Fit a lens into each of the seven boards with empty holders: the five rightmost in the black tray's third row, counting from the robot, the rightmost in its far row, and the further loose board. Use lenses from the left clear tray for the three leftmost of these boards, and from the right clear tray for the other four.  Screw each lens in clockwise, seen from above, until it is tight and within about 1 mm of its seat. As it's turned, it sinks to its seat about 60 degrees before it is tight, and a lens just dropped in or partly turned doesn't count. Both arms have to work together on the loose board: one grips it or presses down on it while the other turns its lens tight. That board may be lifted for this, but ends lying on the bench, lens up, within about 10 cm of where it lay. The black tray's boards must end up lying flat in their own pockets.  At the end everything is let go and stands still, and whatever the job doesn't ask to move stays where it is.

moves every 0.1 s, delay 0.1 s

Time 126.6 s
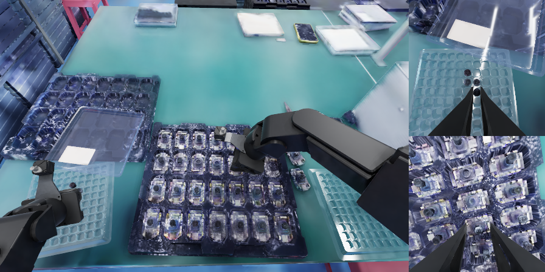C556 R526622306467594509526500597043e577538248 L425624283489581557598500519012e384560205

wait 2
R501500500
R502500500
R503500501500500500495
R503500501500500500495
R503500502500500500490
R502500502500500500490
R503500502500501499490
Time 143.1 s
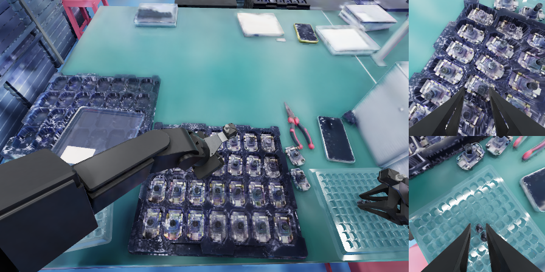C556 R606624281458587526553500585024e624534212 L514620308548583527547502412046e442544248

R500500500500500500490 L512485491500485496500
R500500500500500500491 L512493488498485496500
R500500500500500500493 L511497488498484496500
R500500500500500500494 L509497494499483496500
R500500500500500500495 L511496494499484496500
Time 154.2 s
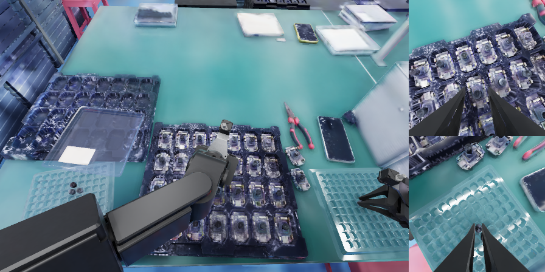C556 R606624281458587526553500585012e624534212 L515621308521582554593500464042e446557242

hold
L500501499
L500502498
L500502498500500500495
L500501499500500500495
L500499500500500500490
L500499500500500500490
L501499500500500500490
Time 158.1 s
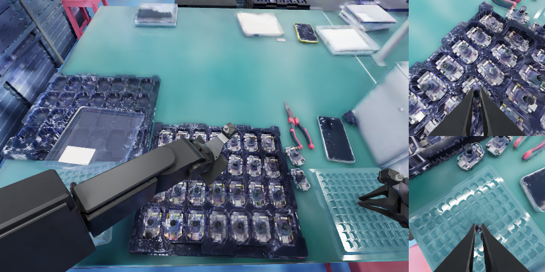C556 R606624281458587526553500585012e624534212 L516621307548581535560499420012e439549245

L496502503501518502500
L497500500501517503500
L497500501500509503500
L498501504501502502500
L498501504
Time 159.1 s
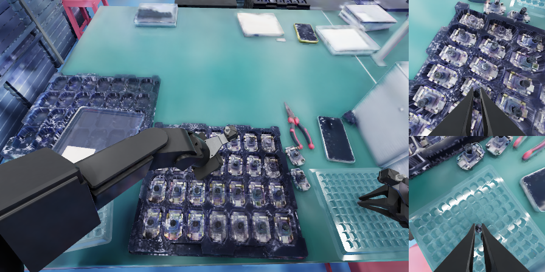C556 R606624281458587526553500585012e624534212 L516621306555581521537499407012e443544248

L499500501
R501499501 L500497502500500501535
R502497501 L501494503500500501535
R503496502 L502493502500500499524
R504495503 L504490501500500498506
R505492505 L504488502
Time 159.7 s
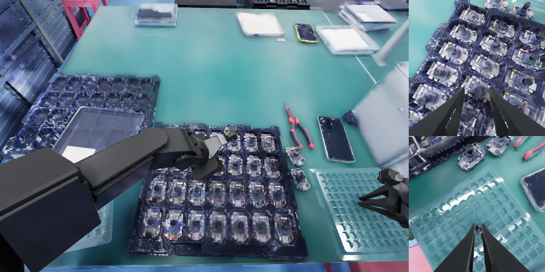C556 R606624281458587526553500585012e624534212 L515622306553582521538500407045e444544248

R506491506 L504487502
R507488507 L507484500
R509486507 L506483500
R500482512501502500500 L504480500
R492480515501504500500 L502478502
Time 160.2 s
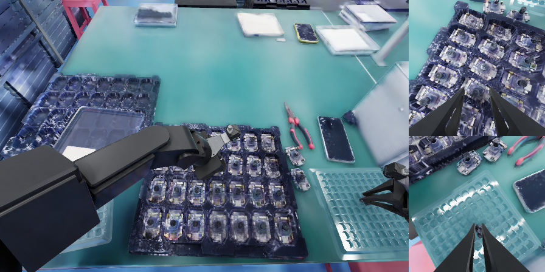C556 R607620283457587526553501585012e624533213 L516620306552583521537500407046e442543248

R481477520502505500500 L495476501501499498506
R472475524502504501500 L490474498501498498506
R471474524503503502500 L487475496500498497500
R472482526503504501500 L480482495500497497500
R465491526502504502500 L475487493501496497500
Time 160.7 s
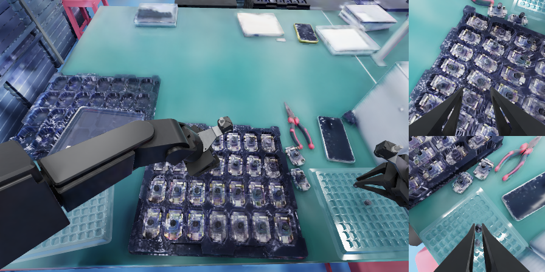C556 R600613291462588529561500579012e623531214 L510613306551583524542500409051e433541248

R460495527502503502500 L472491490500496497500
R461493527502503502500 L468493489500495498500
R465492527502504502500 L470497486499494498500
R466491528503505502500 L470497483499495497500
R474492519502503502500 L482496488499498497500
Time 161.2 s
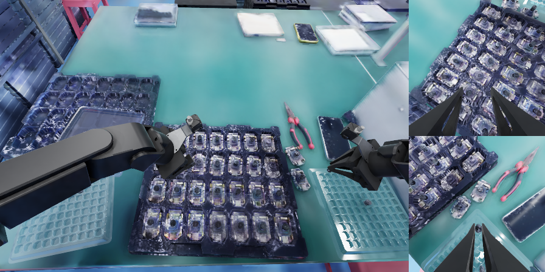C556 R586613301466588533569500573012e618535220 L493611304547582531552502415051e416541243

R474492518502502502500 L481495489499497497500
R474492523502504502500 L475495491500495497500
R466491528502505502500 L471495485499495497500
R473492521502503502500 L474498490499495499500
R478493519501503502500 L478496491499496498500
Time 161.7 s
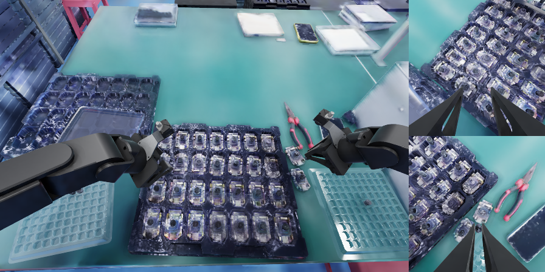C556 R573612309467587536573499568012e611538226 L479611300545582535559502420051e404541237

R481494522501506501500 L478494490500496497500
R473493528502507501500 L471495487500495497500
R473492520502503503500 L474498490499495498500
R478493517501502503500 L476497491499495498500
R487495519501505501500 L478495490500495497500
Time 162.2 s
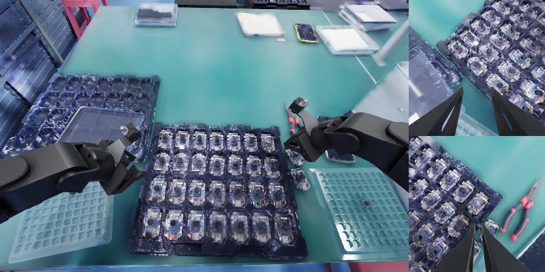C556 R562612317469587538577500564012e603541232 L464611297541583539567502426051e393540229

R484494523501507500500 L473494487500495497500
R481493516501503501500 L474497491500495499500
R484497512501501502500 L476496492500495499500
R494502512501503501500 L477494491500495497500
R494506513501504501500 L472495488500495497500
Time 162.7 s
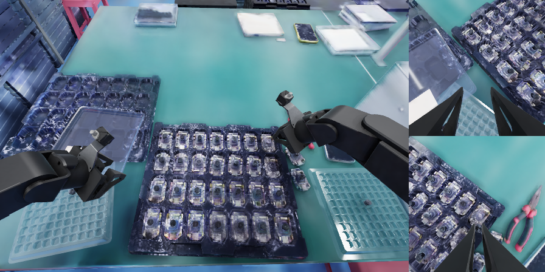C556 R556613322472587540581500559012e597542237 L452611294538582543573502432051e385538223

R491502510 L473497492500495499500
R496501506 L475497493500495499500
R502501504 L477495491500495497500
R503503503 L471495488500494497500
R500502503 L473497491500495499500
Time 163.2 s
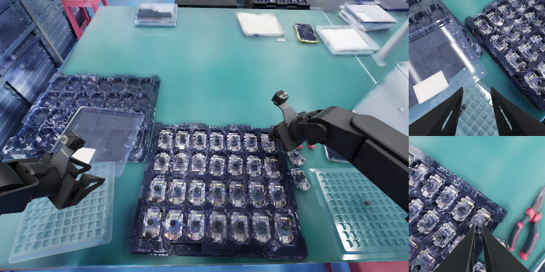C556 R554615325472587541582500557012e593543239 L438611291535582546579501439051e379536216

R499502502 L477501493500496499500
R498502501 L484504494500497498500
R499502501 L481508493499496498500
R499502501 L478506495500495499500
R499501501 L478505498500495500500
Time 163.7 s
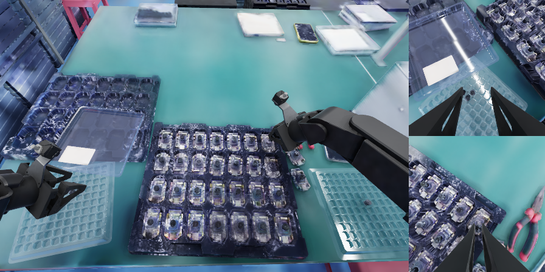C556 R554616326472586542583500556012e593543239 L428613288532582548583500444051e374535210

L484504498500496499500
L488503498500497499500
L489503497
L489502498500497499500
L492501499
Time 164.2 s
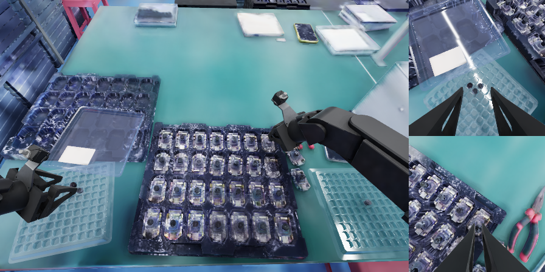C556 R554616326472586542583500556012e592543239 L422616287530582549585500447051e373535208

L495502499
L497503500
L498504500
L499504499
hold
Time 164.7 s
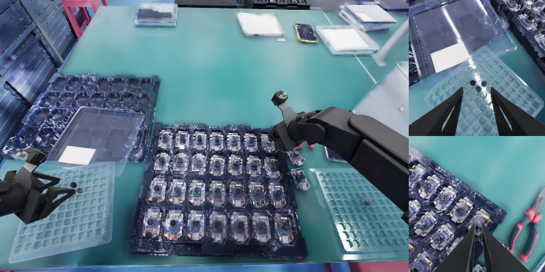C556 R554616326472586542583500556012e592543239 L420618287529582550586500449051e373536207

hold
hold
hold
hold
L501498501
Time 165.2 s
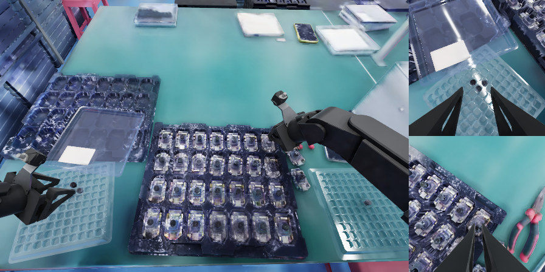C556 R554616326472586542583500556012e592543239 L420618286529582550586500449051e373536207

L501498501
hold
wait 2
R500503500 L502501498500501500495
R500505500 L502503496500501500495
R500506500 L502506497500500500490
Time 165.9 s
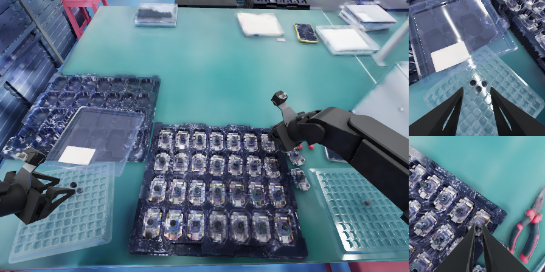C556 R554616326472586542583500556012e592543239 L420618286530581550586500449048e373536207

R500507499 L502507497500500501490
R501508498 L502507498500500501491
R501509498 L504506499
R501509498 L504507499
R501509498 L503507500
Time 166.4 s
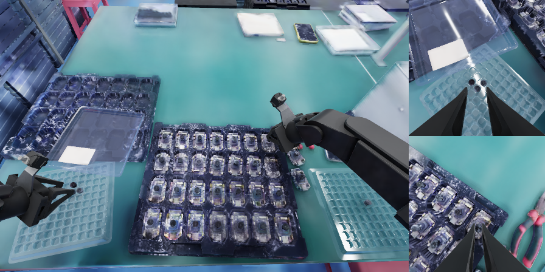C556 R554618326471586542583500556012e591544240 L420620286530581550586500450035e373537207

R501507498 L500508500
R501506497 L499509500
R501504497 L499509500
R501503498 L499509502
R500503498 L500507501
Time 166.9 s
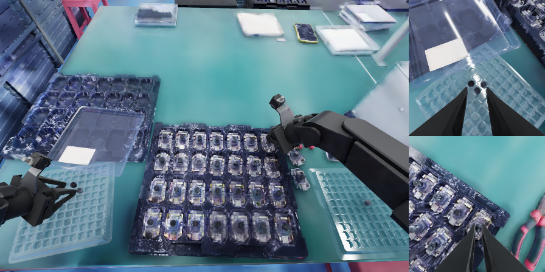C556 R554619326471586542583500556012e590544240 L421622286530581551587500450035e374538207

R501503498 L500506500
R501503498 L500504499
R501503498 L500504499
R501503498 L500504499
R501502498 L500504499
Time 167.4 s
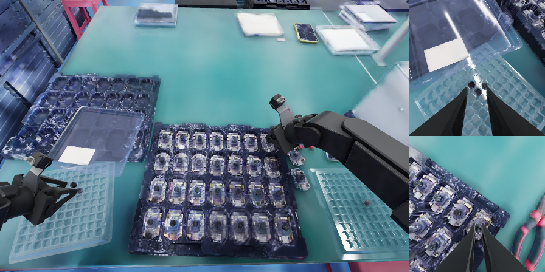C556 R554619326471586542583500556012e590544240 L420622287529581551587500450035e374539208

R501502498 L500503499
R500502498 L500502499
R500502498
R501502498
R501502498
R499503497499505499500 L501501500
R497505496499510499500 L501502500
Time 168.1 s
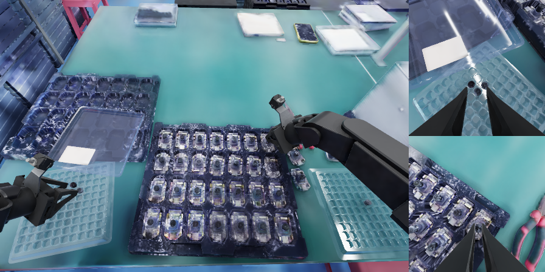C556 R554620327473586543584499555012e590545240 L420623287529581550586500450035e374539208

R493506494499514501500 L501502499
R492507492499517503500
R492506493499518503500
R494506495499519503500
R493504498499519503500
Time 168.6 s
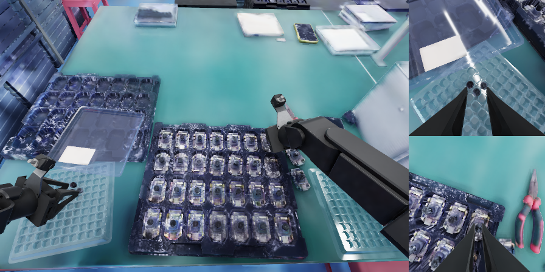C556 R554620327488586550596497528012e589549238 L421624286529581550586500450035e375539208

R491503499499519503500
R491503499499519503500
R491503500500519503500
R492504500500520503500
R494504500499520504500
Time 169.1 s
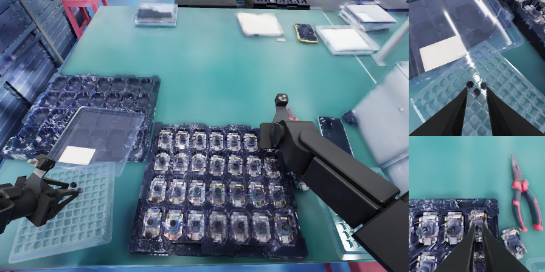C556 R555620327507586551600496492012e583553239 L421624286529581550586500450035e375539208

R495505501499520504500
R495505502499521503500
R496505501499521503500
R497504500499521503500
R499504497499520503500
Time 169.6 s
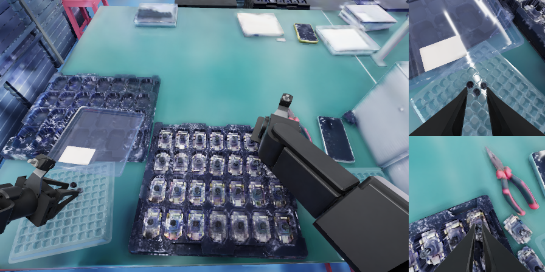C556 R555620327524586546590498457012e572555242 L421624286529581550586500450035e375539208

R501503496499519503500
R501502496499514503500
R500502498498507503500
R500502498499503503500
R501502498499502503500
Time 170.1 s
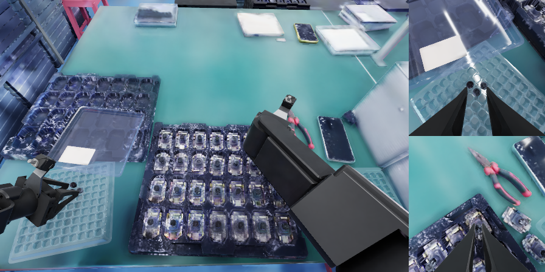C556 R555620327533585541581498441012e564555244 L421624286529581550586500449035e375539208

R500502499499502503500
R501502498499502503500
R501502498
R501502499
R501502499
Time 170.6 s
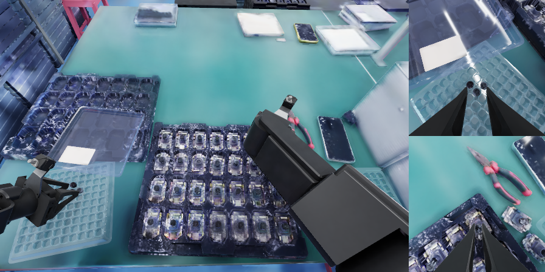C556 R555620327532585541580499440012e564555244 L421624286529581550586500449035e375539208

R501502498
R504497501499501501536 L500500500500500500495
R506491504499501501536 L500500500500500500495
R509485506501496499525 L500500500500500500490
R508480506503491499506 L500499501500500500490
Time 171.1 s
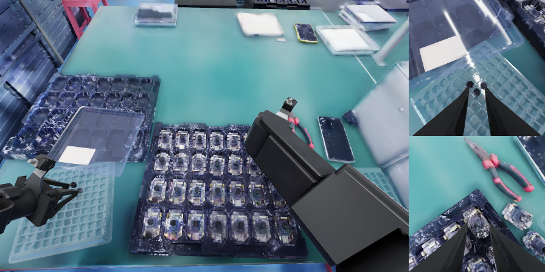C556 R554622325529588537580499440043e565555244 L421624286529581550586500449028e375539208

R511478507504484498500 L500500500500500500490
R511483505504480498500 L500500500500500500490
R507490503503479497500 L500500501500500500491
R502492504502479498500 L500500500500500500493
R502492506502479498500 L499499501500500500494
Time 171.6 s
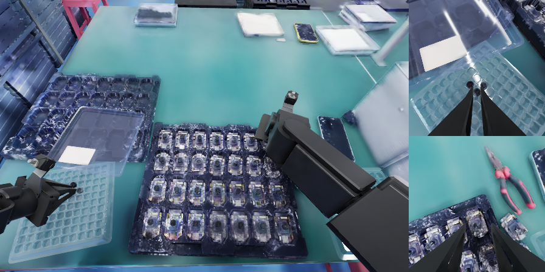C556 R555618327516588545594501465046e578554241 L421624286529581550586500449012e375539208

R505491506503480498500 L500500500500500500495
R510491506503481498500 L500500501500500500495
R509491506502481498500 L499500501500500500505
R509490507502481498500 L499500501
R509488509502481498500
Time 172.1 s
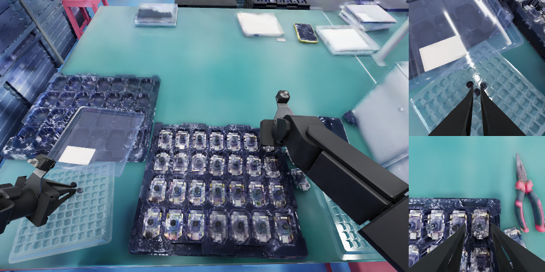C556 R553619327497588548600502503046e586551239 L421624286529581550586500449012e375539208

R513487510503482498500
R516489509503483497500
R516494506502483497500
R514498505502482497500
R514499504502486497500
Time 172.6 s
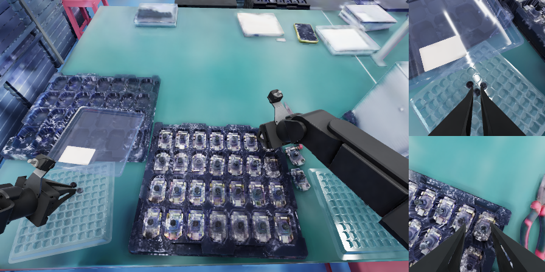C556 R550618327478587544592503540046e589547239 L421624286530581550586500449012e375539208

R515500503501492497500
R509499503502493498500
R505498503502492498500
R505496504502494497500
R505495507502498497496
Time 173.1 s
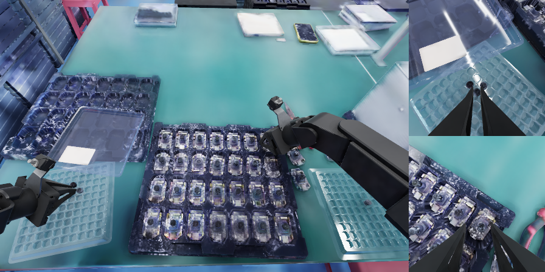C556 R553622326471587540584503555046e588545241 L421624286530581550586500449012e375539208

R500496507502499499500
R498495507
R497494506
R497493506502498499500
R498492506502498499500
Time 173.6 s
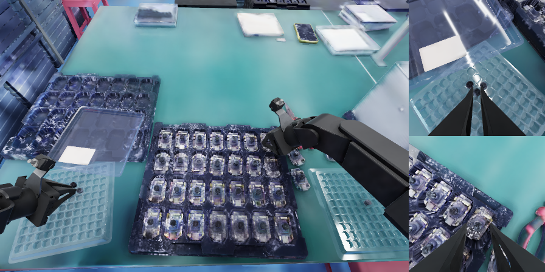C556 R554623326472587540584502555043e587545241 L421624286530581550586500449012e375539208

R498492506502499498500
R497492507502499498500
R496492505
R496495503
R498499501
